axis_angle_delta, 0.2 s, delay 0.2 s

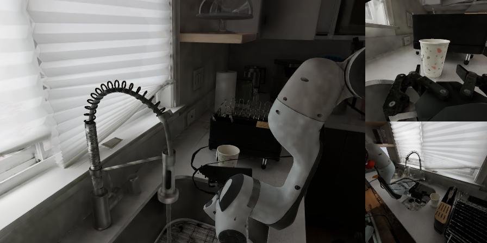R 506 -257 55, 30 -95 -6, -96 -30 0, 84. Camera 321 529 557, 41 -84 -36, -90 -44 0

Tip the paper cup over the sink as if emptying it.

position: 1.6 -3.2 -1.0; rotation: 0.05 0.47 -0.88 0.1; gripper: 8.3
